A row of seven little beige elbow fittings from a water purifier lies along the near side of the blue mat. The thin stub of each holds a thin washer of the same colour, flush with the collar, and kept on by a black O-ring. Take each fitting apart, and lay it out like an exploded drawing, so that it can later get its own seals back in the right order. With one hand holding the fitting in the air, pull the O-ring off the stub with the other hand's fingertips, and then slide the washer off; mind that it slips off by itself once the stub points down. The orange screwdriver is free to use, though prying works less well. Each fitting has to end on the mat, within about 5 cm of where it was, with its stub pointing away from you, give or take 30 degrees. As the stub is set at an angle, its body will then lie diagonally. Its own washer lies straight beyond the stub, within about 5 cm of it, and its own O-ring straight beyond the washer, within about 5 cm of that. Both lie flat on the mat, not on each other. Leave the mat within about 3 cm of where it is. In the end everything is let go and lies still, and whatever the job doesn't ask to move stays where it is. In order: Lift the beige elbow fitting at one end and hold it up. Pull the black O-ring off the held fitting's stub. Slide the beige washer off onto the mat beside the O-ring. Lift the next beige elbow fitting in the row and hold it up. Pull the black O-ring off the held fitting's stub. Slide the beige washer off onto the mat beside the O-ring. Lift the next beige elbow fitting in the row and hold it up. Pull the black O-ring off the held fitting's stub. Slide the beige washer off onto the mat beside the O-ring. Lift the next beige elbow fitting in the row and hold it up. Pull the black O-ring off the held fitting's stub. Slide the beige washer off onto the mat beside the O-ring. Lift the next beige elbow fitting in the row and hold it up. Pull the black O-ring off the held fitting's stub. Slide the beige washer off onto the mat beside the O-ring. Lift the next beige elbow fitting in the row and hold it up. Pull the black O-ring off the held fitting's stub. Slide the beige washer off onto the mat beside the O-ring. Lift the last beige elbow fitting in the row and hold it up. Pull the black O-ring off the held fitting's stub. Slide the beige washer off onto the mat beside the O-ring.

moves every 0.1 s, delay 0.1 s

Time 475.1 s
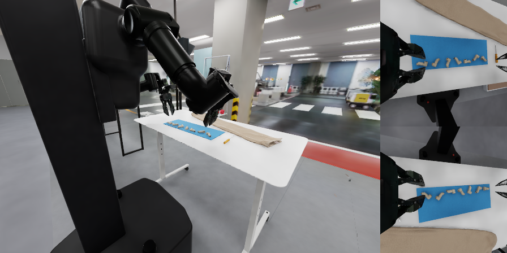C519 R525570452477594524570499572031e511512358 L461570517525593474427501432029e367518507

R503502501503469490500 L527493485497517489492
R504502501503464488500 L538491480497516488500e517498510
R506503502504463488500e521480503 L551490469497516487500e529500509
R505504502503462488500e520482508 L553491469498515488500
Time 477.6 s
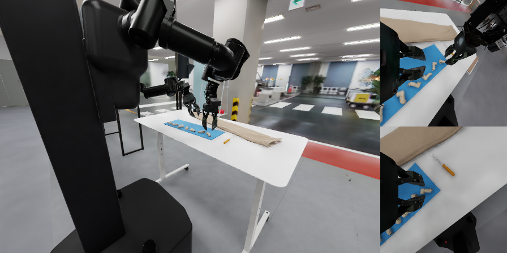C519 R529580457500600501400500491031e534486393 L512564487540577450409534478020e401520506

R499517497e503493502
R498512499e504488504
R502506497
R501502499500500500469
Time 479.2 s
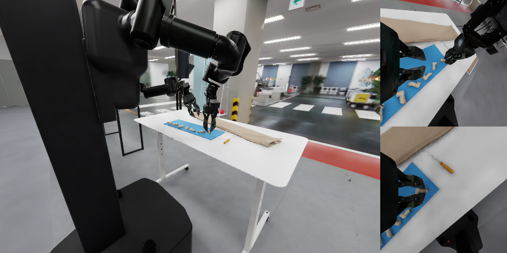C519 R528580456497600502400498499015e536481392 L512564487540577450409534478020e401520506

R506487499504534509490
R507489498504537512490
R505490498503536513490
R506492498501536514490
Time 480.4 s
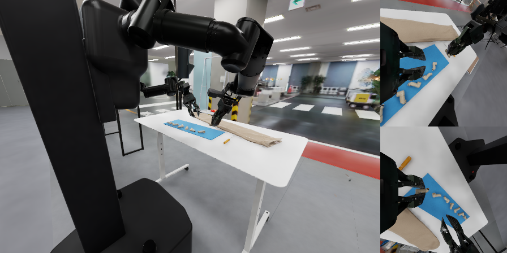C519 R534569458462586534503464593015e534480365 L512564487540577450409534478020e400519507

R505501498492530523490
R507501499491529523490
R506501499490528524490
R506501499489527525490 L509495494
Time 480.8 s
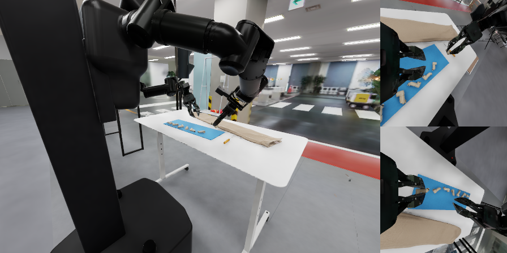C519 R536569458451576544552485584015e533482362 L512564487540577450408534478020e401519507

R505502500489526526490 L517491488
R504501501488524527490 L530486476
R504501500487523528490 L538485470
R504501502487522528490 L543487464e541488491
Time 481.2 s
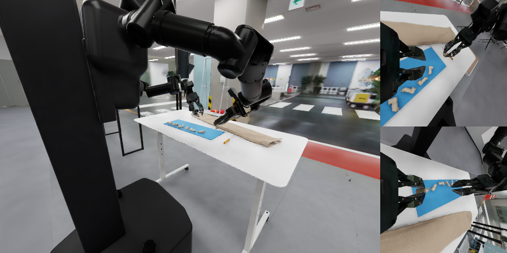C519 R538569458442563551578523559015e532485364 L520560481541577451409534477020e408518505

R504501501486521528490e498515515 L544491463e541485491
R503501501488516523490e498514516 L535501469
R503500503492512519490 L527508473
R502500502496506510490 L515514484
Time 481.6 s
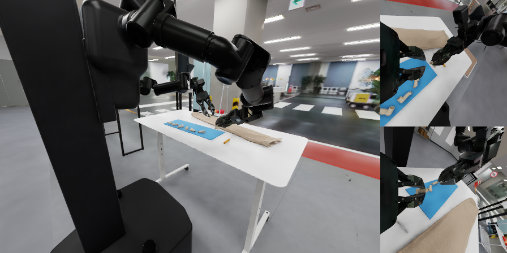C519 R539570458436551557574560531015e532489369 L536558468541577450409534478020e422514501

R502499502499502502490 L509512488e508492502
R501498502 L504507495e503493507
L500503501
L499501502
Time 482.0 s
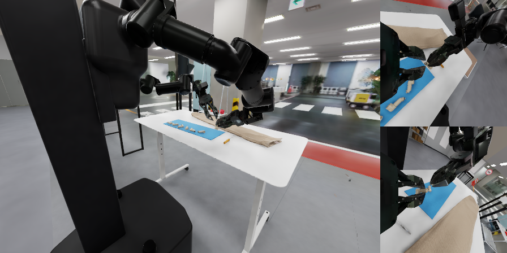C519 R540570458435549558572564527015e532490371 L539562464541577450409534478020e426511500

L499501501
hold
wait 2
L501503498500500500490
L502505497500500500490
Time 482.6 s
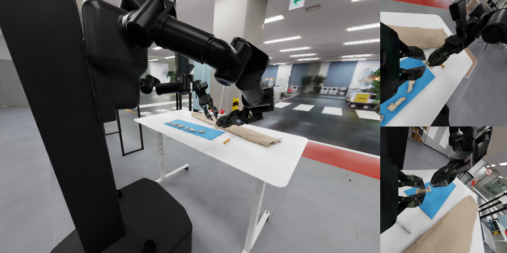C519 R540569458435549558572564527015e532490371 L539562464541577450409534478019e426511500

L503506495500500500493
L503505494e504494505
L503503495e503492508
L501503501
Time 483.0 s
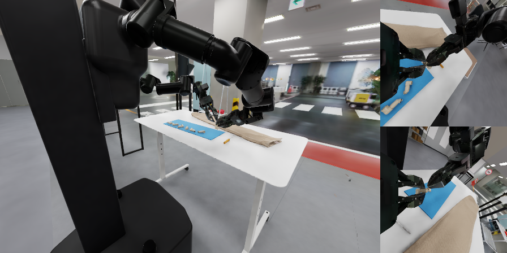C519 R540569459435549558572564527015e532490371 L540564462541576450409534478011e427511500

L501502501
L501502500
L501502500
L501502499e502493507
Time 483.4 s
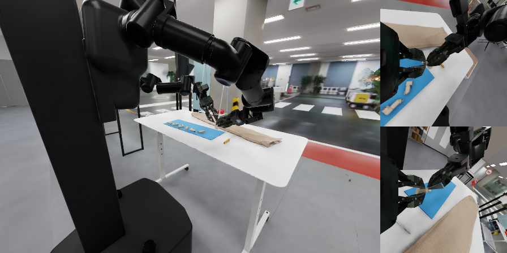C519 R540569459435549558572564527015e532490371 L540565463540577450409534478011e428509502

L502501497e503491508
L501502500
L501502500
L500500500
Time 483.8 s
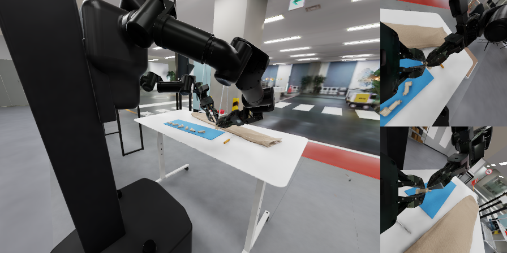C519 R540570458435549558572564526015e532490371 L541565462541577450409534478011e429507503

hold
hold
hold
L500500500500500500489
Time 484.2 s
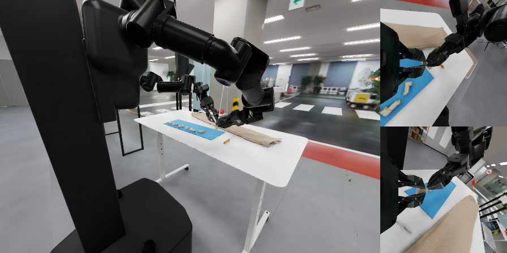C519 R540570458435549558572564526015e532490371 L541565462541577450409534478011e429507503

L500499501500500500489
L500500500500500500493
L500500500500500500494
L500500500500500500494
hold
L499498501500500500509
L498497502
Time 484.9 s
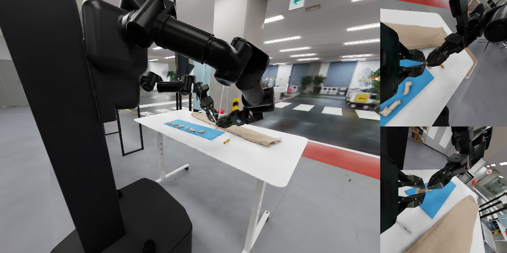C519 R540570458435549558572564526015e532490371 L541565462541577450409534478007e429507504

L498496503
L498495503
R501501498 L498494504e498493510
R502502498 L498493504e498492512
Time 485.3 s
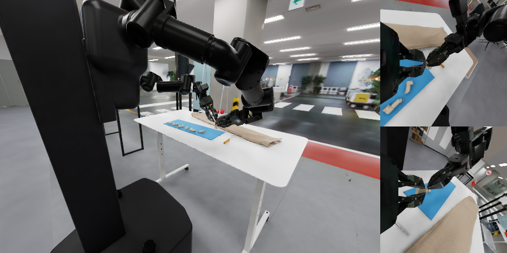C519 R539569459435548558572564527015e532490371 L540564463540577450409534478007e428507505

R503503498 L498492505
R502503497 L498492505
R498500499 L499496503
R498500499 L500498501
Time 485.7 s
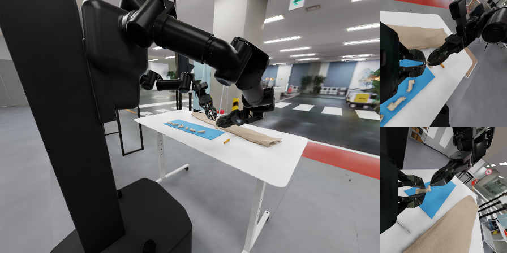C519 R540569459436549559572564527015e532490371 L539562464540577450408534478007e427505508

L501498501
L501498501
L501498501
L501498501
hold
L499502506498493502500
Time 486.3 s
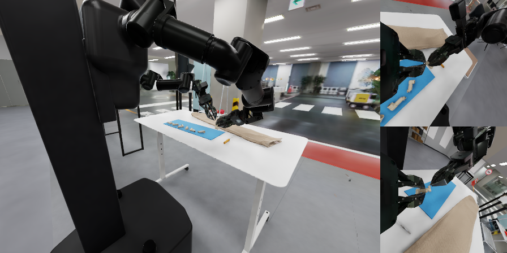C519 R540569458435549558572564527015e532490371 L539562464540577450409534478007e427505508

L497505510497486504500
L501519514494476506500
L506530515492469508500
L508539509490469507500
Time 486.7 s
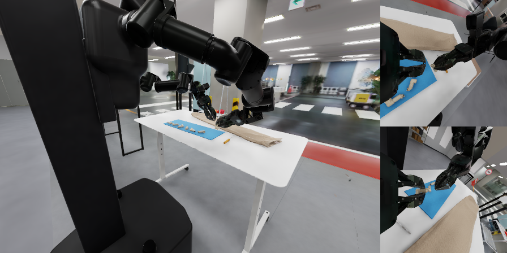C519 R540569458435549558572564527015e532490371 L539567471548577459416526452007e424509506

L512540501490472505500
L508538498493482504500e506509479
L505529493496491502500e507502489
L503518497499497501500
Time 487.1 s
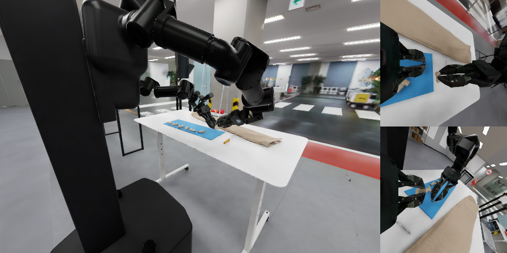C519 R540569458435549558572564527015e532490371 L543581473555577467436514425007e425515497

L501511496
L501505497
L501502498
L500501497
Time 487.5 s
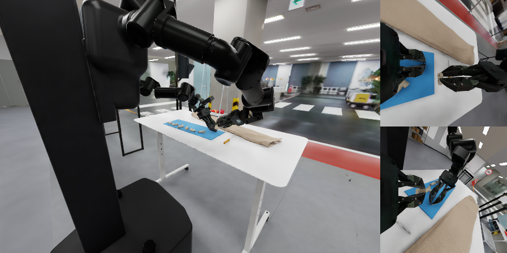C519 R540569458435549558572564527015e532490371 L544585473555577468437513424007e426515496

L500501497
L500501497
L500501497
L500501498
L500501498
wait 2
L500501499500500500514
L500500499500500500513
L499496498500501500510
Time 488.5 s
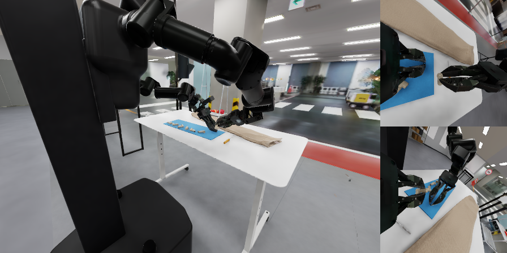C519 R540569458435549558572564527015e532490371 L544585473556577468437514424012e426514496

L499492498
L496480502502507499500e498489520
L493471506505514498500e497482531
L491460506509522495500
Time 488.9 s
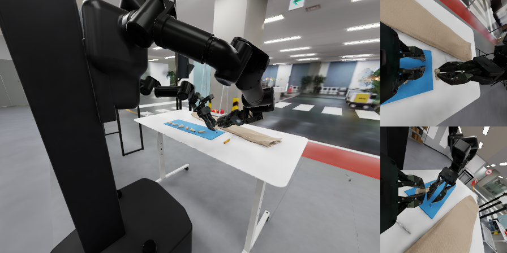C519 R540569458435549558572564527015e532490371 L542580471553577464431514429019e426512499

L488454497509527493500
L490461491509529492500
L494471488508528491500
L501487488506519494500
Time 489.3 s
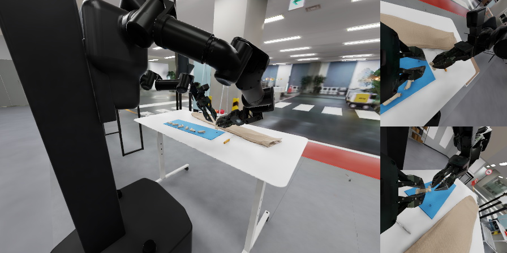C519 R540569458435549558572564527015e532490371 L538565466545576453412528462019e425504510

L506497493504511496500
L507503492502506498500
L506507495
L505506498
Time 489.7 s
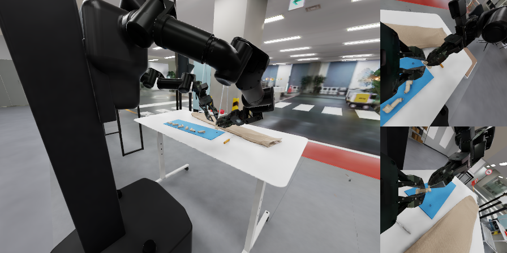C519 R540569458435549558572564527015e532490371 L539564462541576450409534478019e429502510

L504503499
L502501500e502495502
Le501495503
L501499503
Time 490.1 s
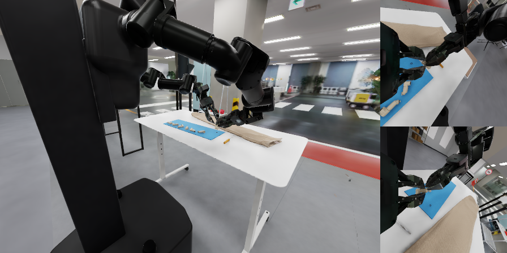C519 R540569458435549558572564527015e532490371 L540565461540576450409534478019e430501508

L501499504
L501499503
L501499503
L501499502
hold
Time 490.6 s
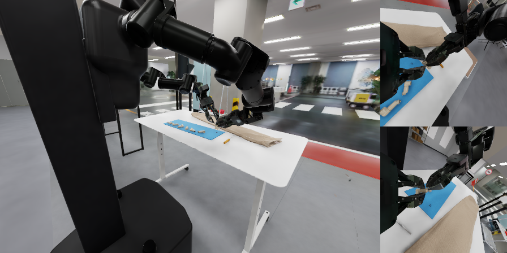C519 R540569458435549558572564526015e532490371 L540565461541577450409534478019e430501509

hold
hold
hold
L500500500500500500490
L500500500500500500490
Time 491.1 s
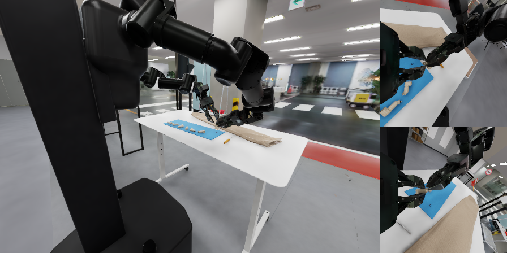C519 R540569458435549558572564526015e532490371 L541565461541577450409534478018e430501509

L500500500500500500493
hold
hold
hold
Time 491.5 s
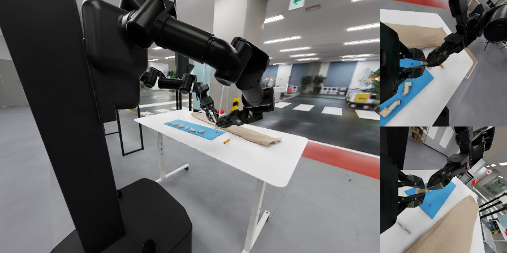C519 R540569458435549558572564526015e532490371 L541565462541576450409535478012e430500509

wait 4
L499499501
L498497502
L498497503
L499496503
L499497502
L500498502
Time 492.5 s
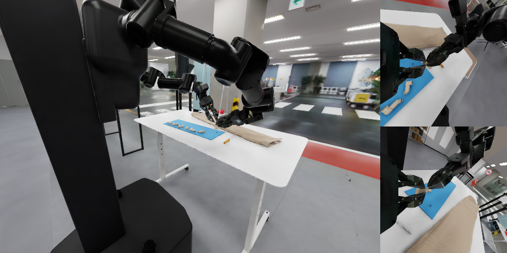C519 R540569458435549558572564527015e532490371 L540564462541576450409534478012e430500510

hold
hold
L500497502
L499496503
L498494504
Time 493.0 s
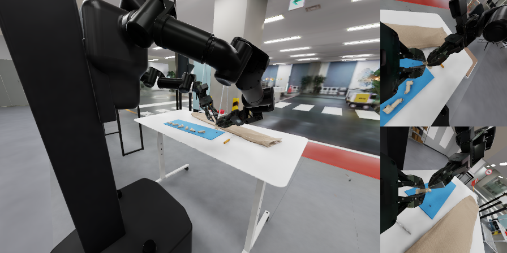C519 R540569458435549558572564527015e532490371 L539564463541577450409534478012e429500511

L498493503
L497497506499492502500
L495501508497485504500
L494515507494477506500
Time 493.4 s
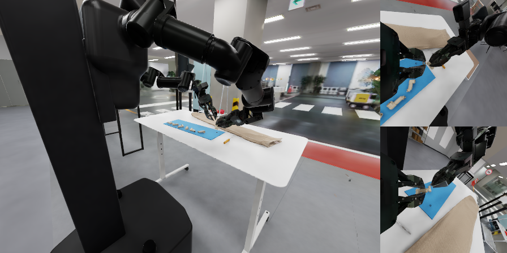C519 R540569458435549558572564527015e532490371 L538563466543577453410532470012e427501511

L496527507492470508500
L497537501490469507500
L502538494489472505500
L502534490492482503500e499518477
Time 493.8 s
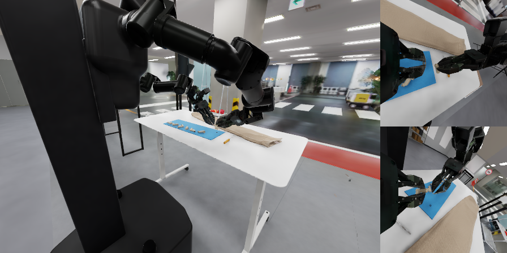C519 R540569458435549558572564527015e532490371 L538574470553577465428519433012e422509507

L503527491496491502500
L502517496
L501512495
L501506497
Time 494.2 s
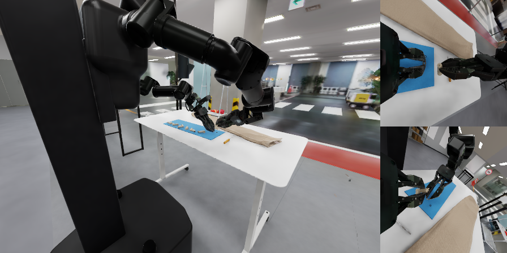C519 R540569458435549558572564527015e532490371 L538583468555577468437513424012e422514501

L500502498
L501500497
L501500498
L501500498
L501500498
L501500498
hold
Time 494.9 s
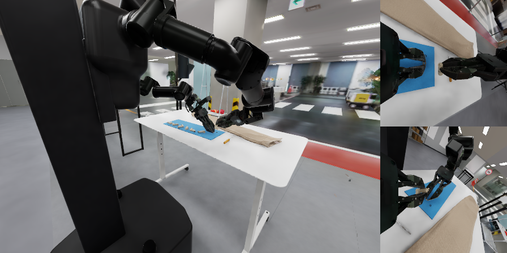C519 R540569458435549558572564527015e532490371 L538585468555577468437514424012e422514500

hold
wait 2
L500500500500500500508
L500500500500500500508
R500500498490504501490 L500495500500500500506
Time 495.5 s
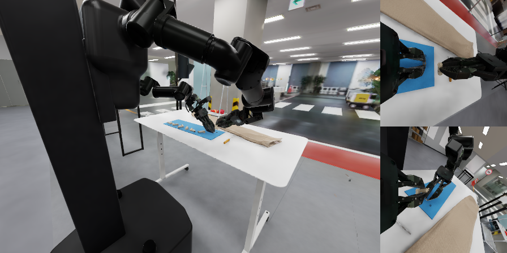C519 R540569458435549558572564527015e532489371 L539585468555577468437514424015e422514500

R499500496481509501490 L500491500
R496494497474514501490 L491479508496500502500
R494494497469518500490 L482469518493499505500
R491492501470520499490 L469466535493498505500e477486536
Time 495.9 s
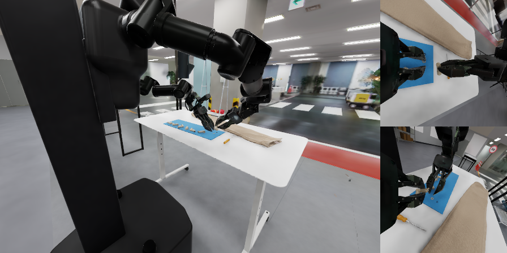C519 R539571456444566550573568492015e534485370 L535580468553577464436509424019e420513503

R489493504472522498490 L460466540493499505500e467485539
R486496504472525498490 L451475548494498506500
R483500502468530497490 L451478546494498505500
R479502501465536495490 L449484545495499504500
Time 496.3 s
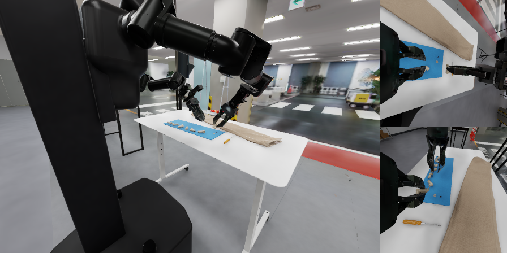C519 R537570458460582541568557453015e535484373 L519568482547577457437496423019e408508517

R476504498460542494490 L449488544496499504500
R471510489457548494490e492512487 L459491534497499503500
R465516480455552494490e491519496 L470494526498499502500
R459521473458550496490e490524505 L484496512
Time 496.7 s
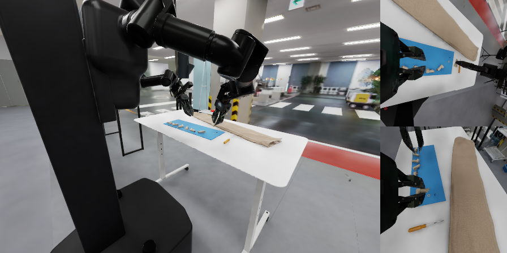C519 R539571467485593533549536421015e533487371 L501564497544577453438488422019e392503525

R457522472464547495490e490527517 L494498506
R461527478475533497490e491524519 L499498500e499504497
R468530486485520499490e492520518 Le500504497
R480525494494505501490 L500498499
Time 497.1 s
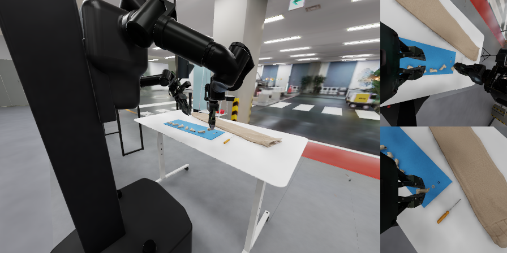C519 R530580461500600503507503400015e531493375 L498564500543577453438487422019e389503526

R497516498 L500498499
R500508500
R498504500
R498501500
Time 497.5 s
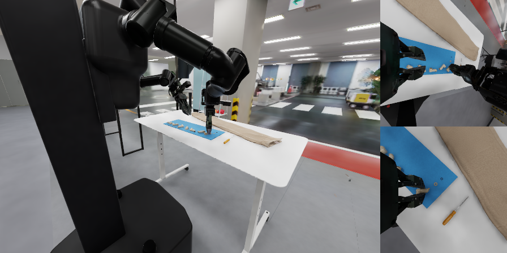C519 R528585460500600500504500400015e530496377 L498564499543577453438487422019e389503525

R499501499
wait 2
R499501500500500500516
R500500500500500500516
R500500500500500500514
R500500500500500500507
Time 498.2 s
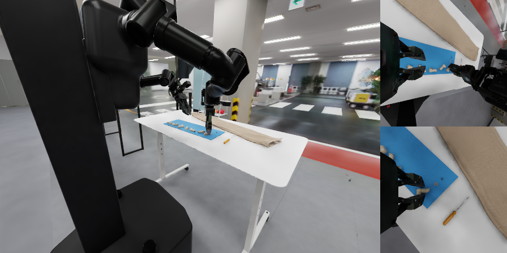C519 R528585460500600500505500400024e530496377 L498564500543577453438487422019e389503525

R500489500e506489500
R500479500e509484499
R502479503501492499500
R501486502500484499500
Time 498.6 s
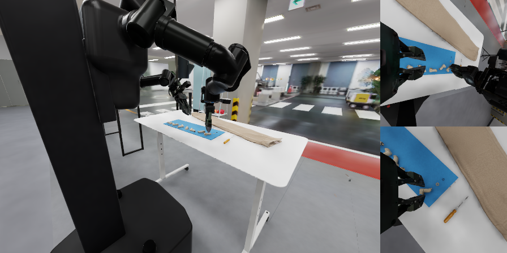C519 R527581460499600500507500400028e532492377 L498564500543577453438487422019e389503525

R500491502500473500500
R501492503500465499500
R502494505500463499500
R500494507500462499500
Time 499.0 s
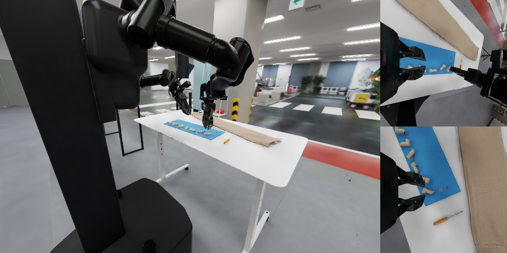C519 R525577461499600500548500412028e534488381 L498564500543577453438487422019e389503525

R500494507500462499500
R498495508501462499500
R498496509501462500500
R497496509500462499500
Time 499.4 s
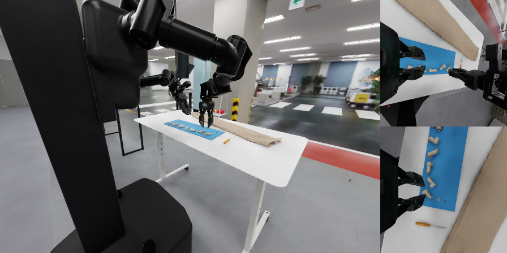C519 R523576462499600500588501452028e535484391 L498564500543577453438487422019e389503525

R498496510500462499500
R495497510500462499500
R496497511501463499500
R493497512501461500500e503477516
